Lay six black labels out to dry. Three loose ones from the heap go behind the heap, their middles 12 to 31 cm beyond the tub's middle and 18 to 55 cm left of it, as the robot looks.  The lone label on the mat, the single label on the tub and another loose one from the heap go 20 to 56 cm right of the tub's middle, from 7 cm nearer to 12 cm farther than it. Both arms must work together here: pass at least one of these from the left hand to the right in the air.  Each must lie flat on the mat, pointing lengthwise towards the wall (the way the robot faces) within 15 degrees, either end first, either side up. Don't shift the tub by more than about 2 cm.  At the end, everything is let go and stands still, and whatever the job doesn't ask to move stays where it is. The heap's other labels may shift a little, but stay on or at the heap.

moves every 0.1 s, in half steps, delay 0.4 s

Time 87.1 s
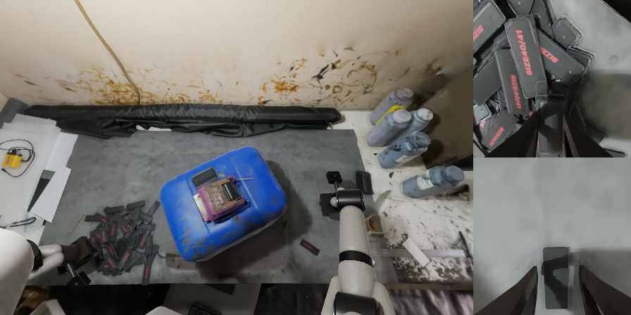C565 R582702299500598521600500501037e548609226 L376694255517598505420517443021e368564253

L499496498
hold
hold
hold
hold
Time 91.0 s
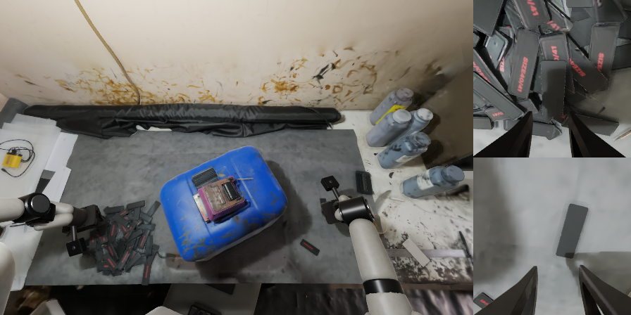C565 R578691290499599515596497527037e559603211 L374695279509600497404508473032e371564258

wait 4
L502504499
L502510499
L504514499
L504514499
L504512501
L503512501
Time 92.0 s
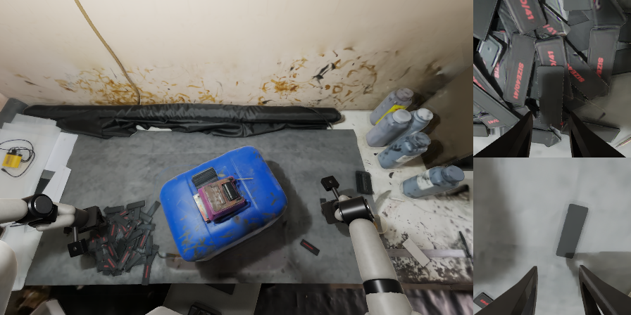C565 R578691290499599515596497527037e559603211 L374697278509600496404507474032e371566258

L503510503
L503508501
L503506503
L501504504
L501504504
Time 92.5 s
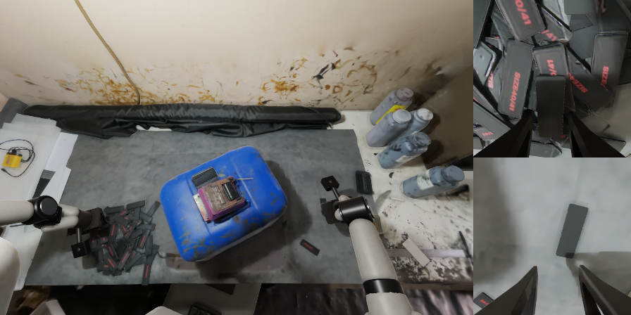C565 R578691290499599515596497527037e559603211 L374701277509600496404507474032e371569259

L501504502
L503504501
L503506503
L500500500
hold
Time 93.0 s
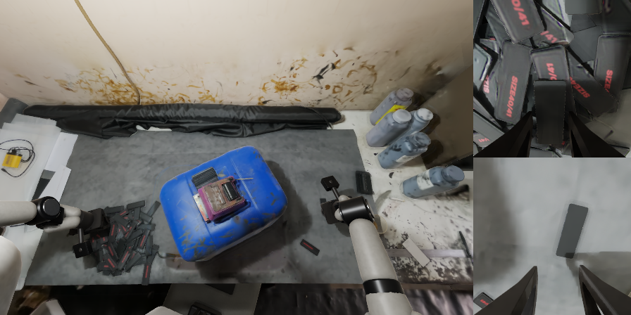C565 R578691290499599515596497527037e559603211 L374702277509600496404507474032e372571259

hold
L502496499
L502494499
L501494502
L503498503
L503502501
L501500502500500500480
L502500499500500500480
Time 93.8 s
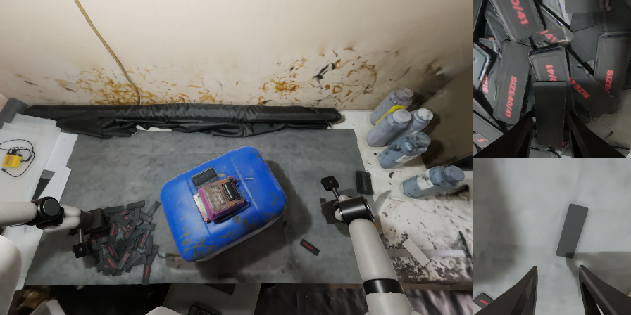C565 R578691290499599515596497527037e559603211 L374702277509600496404508474032e372571259

L506500498500500500489
L508500497499500498493
L506498500499500498492
L506500498500500500492
L504500499500500500492
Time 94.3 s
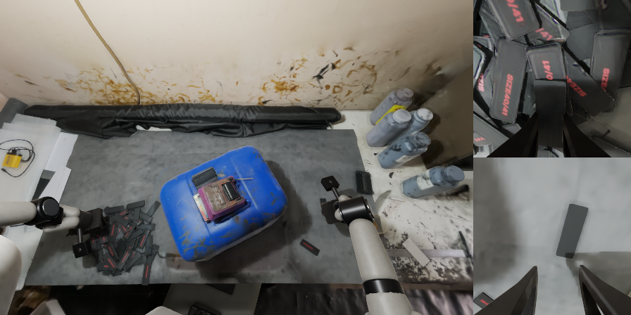C565 R578691290499599515596497527037e559603211 L373702278509600496404507473021e372571259

L504484501
L503468501
L498448501
L479432507
L481452507
L485478505
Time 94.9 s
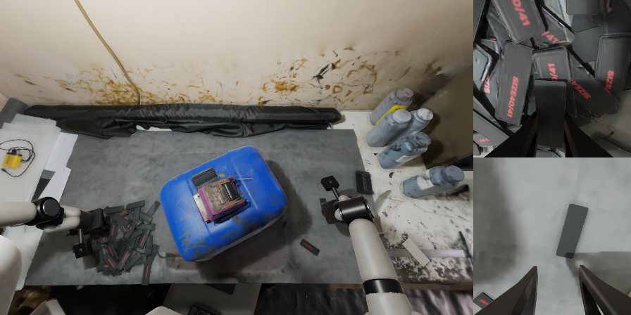C565 R578691290499599515596497527037e559603211 L377701277511599496404510474021e371569259

L491494499
L493494498
L492494496
L494496496
L495496498
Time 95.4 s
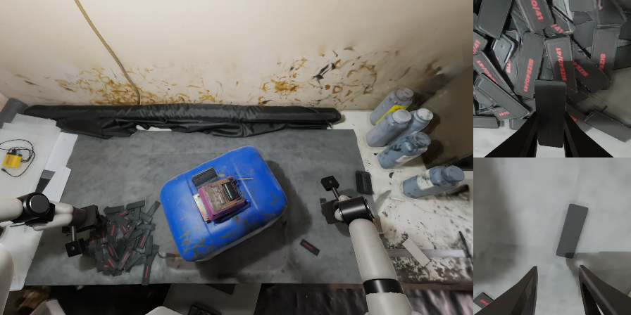C565 R578691290499599515596497527037e559603211 L375693278510599497404509474021e370562257

L497496499
L498498501
hold
hold
R496488489497490499500 L503486528501506502490
